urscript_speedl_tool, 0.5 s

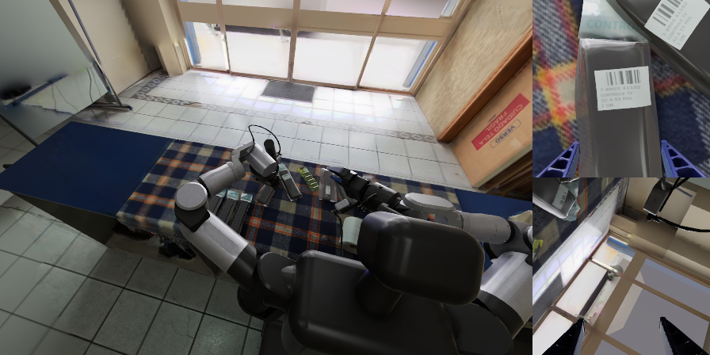R 236 586 477, -59 34 73, -49 -87 0, 55. L 15 768 550, 18 94 30, 86 0 -51, 60. Camera 800, 0 79 61, 100 0 0

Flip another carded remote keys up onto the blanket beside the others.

speedl(in_tool([0.000, 0.000, 0.000, 0.00, 0.00, 0.00]), a=5) # right
rq_move(116) # right
speedl(in_tool([-0.001, 0.000, 0.022, 0.00, -0.01, -0.01]), a=5) # left
rq_move(254) # left
